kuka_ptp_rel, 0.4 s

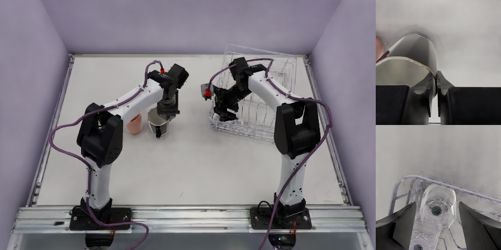R joints 17 117 94 -57 -34 -72, 377 -114 95, -4 58 -81, 100 5 -1, 62. L joints -34 116 97 -56 -11 -32, 357 83 100, 30 2 -95, 0 -100 -2, 5. Camera -165 16 968, 49 -1 -87, 0 -100 1

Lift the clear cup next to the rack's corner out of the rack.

R: PTP_REL {A1 0.00, A2 0.00, A3 0.03, A4 0.05, A5 0.00, A6 0.01}
R: GRIP(7.7)
L: PTP_REL {A1 0.09, A2 0.03, A3 0.09, A4 0.12, A5 0.08, A6 0.19}
L: GRIP(50.1)
